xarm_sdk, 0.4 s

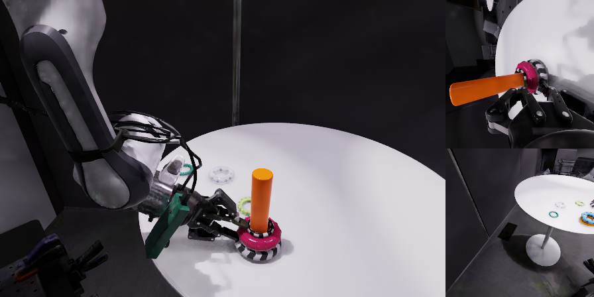R 499 -204 46, 61 -59 -53, -38 37 -85, 37. Camera 189 -489 481, 60 63 -48, 72 -70 -2
arm.set_servo_cartesian([499.1, -204.2, 46.3, -121.7, 0.1, -133.9])
arm.set_gripper_position(360)

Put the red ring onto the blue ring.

arm.set_servo_cartesian([498.7, -204.9, 45.1, -121.9, -0.5, -133.8])
arm.set_gripper_position(0)
